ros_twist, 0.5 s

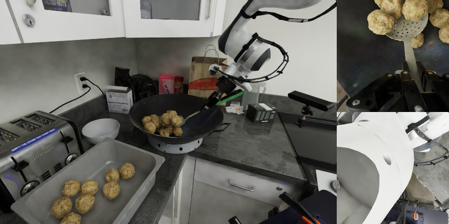R 561 -64 171, 18 59 -78, 78 -58 -26, 17. Camera 47 362 492, 80 -39 -46, -44 -90 1

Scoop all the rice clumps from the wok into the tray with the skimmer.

twist: {linear: {x: 0.025, y: -0.009, z: 0.011}, angular: {x: 0.01, y: -0.07, z: 0.03}}
gripper: {position: 0.000}
